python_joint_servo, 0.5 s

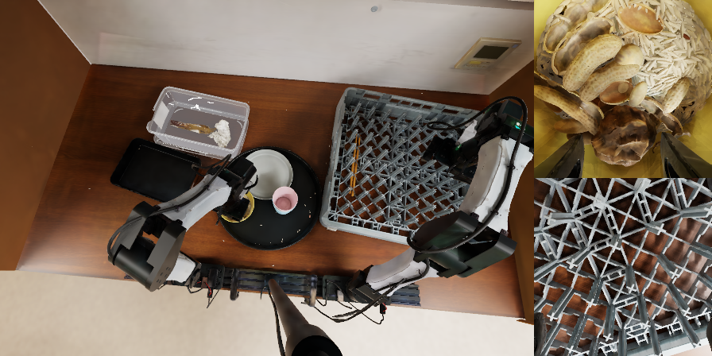R joints -29 110 109 -81 0 1, 346 -435 210, 13 -7 -99, -48 -88 0, 93. L joints -26 91 48 -52 0 -9, 197 148 43, -10 3 -99, -30 -95 0, 46. Camera 26 31 905, 33 2 -94, 9 -100 1
right.servo_j([-0.504, 1.912, 1.894, -1.409, 0.001, 0.012])
right.gripper.move(0.093)
left.servo_j([-0.448, 1.593, 0.836, -0.907, -0.002, -0.159])
left.gripper.move(0.046)

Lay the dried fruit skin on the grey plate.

right.gripper.move(0.092)
left.servo_j([-0.451, 1.609, 0.833, -0.893, -0.005, -0.163])
left.gripper.move(0.047)
